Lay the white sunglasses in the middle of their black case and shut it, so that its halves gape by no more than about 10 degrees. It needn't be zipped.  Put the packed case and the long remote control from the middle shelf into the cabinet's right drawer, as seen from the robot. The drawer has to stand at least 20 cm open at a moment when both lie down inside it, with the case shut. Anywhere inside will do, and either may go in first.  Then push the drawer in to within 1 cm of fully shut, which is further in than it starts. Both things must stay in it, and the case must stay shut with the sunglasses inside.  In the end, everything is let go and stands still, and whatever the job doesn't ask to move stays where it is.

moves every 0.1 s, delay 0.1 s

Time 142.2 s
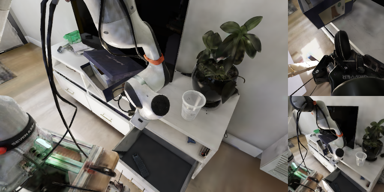C546 R491665375474580553595512528065e458506342

R487529479487492505490
R493538480486491504490
R496544479485490503490
R499535485488493502490
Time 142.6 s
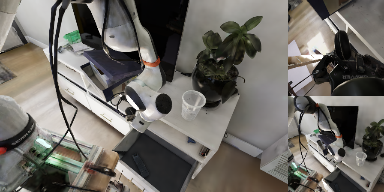C546 R488671369466584543592520534065e459510346

R500537485488493502490
R500538483487492502490
R501541479486491502490
R501532484489493501490
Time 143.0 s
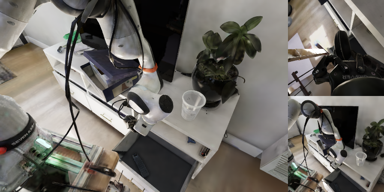C546 R487683364461588528588527539065e461520352

R501535483488492501490
R501537482487492501490
R502541479485490501490
R502532484488493501490
